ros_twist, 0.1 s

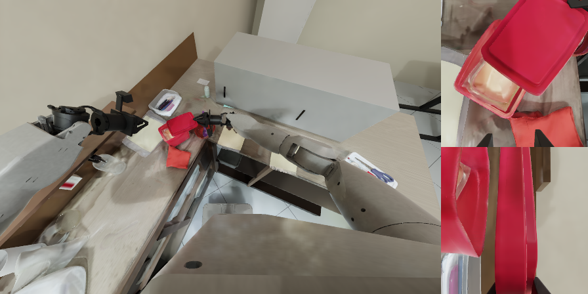R 615 218 159, 1 100 -1, 2 1 100, 17. L 471 390 324, 57 -27 -77, -42 -91 1, 25. Base. Camera 161 63 741, 43 1 -90, 1 -100 -1

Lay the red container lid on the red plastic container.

right_twist: {linear: {x: 0.029, y: 0.000, z: 0.042}, angular: {x: 0.05, y: -0.02, z: -0.04}}
right_gripper: {position: 0.000}
left_twist: {linear: {x: 0.013, y: 0.024, z: 0.040}, angular: {x: 0.08, y: -0.05, z: 0.02}}
left_gripper: {position: 0.025}
cmd_vel: {linear: {x: 0.000, y: 0.000}, angular: {z: 0.00}}
